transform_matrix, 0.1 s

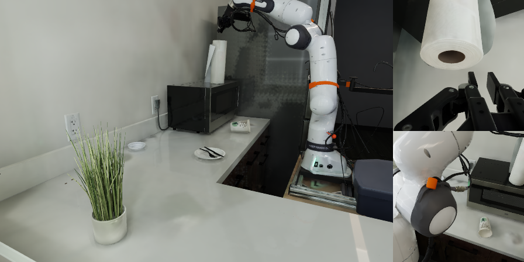R 663 -250 643, 63 -27 -72, 40 92 0, 19. Camera -31 1297 447, 47 -84 -27, -87 -49 0
matrix: -0.664 0.396 0.634 0.663 0.286 0.918 -0.275 -0.250 -0.691 -0.001 -0.723 0.643; gripper: 0.019

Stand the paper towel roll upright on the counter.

matrix: -0.659 0.397 0.639 0.670 0.282 0.918 -0.279 -0.255 -0.697 -0.003 -0.717 0.637; gripper: 0.054
